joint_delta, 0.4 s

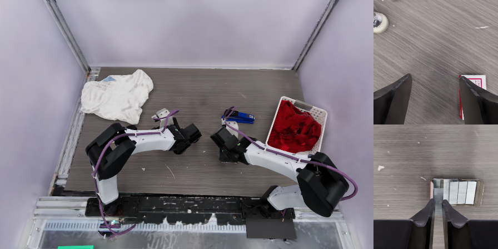R joints 44 77 39 -30 21 41, 209 -150 45, 50 0 -87, 0 -100 0, 11. L joints -53 106 62 -36 -59 -80, 304 110 58, 73 44 -52, 53 -85 2, 61. Camera -166 -1 948, 50 2 -86, 1 -100 -1

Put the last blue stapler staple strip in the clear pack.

R499498497498503503496 L495510503486487495501
